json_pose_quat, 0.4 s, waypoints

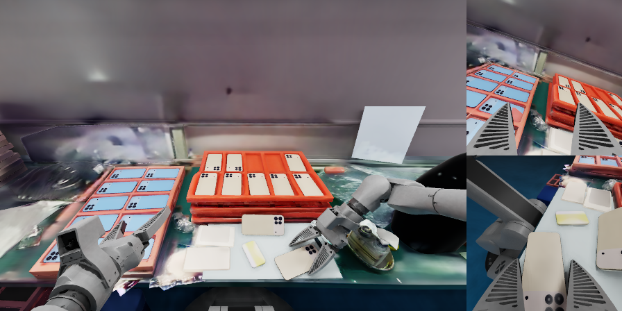R 237 -209 26, -23 63 -74, 94 34 0, 94. L 218 264 260, 93 1 -36, 12 -95 30, 119. Base. Camera -118 26 676, 84 0 -54, 0 -100 0
{"right": {"position": [0.237, -0.209, 0.026], "rotation": [0.292, -0.536, -0.765, -0.206], "gripper": 0.094}, "left": {"position": [0.218, 0.264, 0.260], "rotation": [0.089, 0.812, 0.136, 0.560], "gripper": 0.119}, "base": [0.000, 0.000, 0.000]}

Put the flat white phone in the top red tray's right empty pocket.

{"right": {"position": [0.236, -0.210, 0.024], "rotation": [0.292, -0.536, -0.765, -0.205], "gripper": 0.093}}
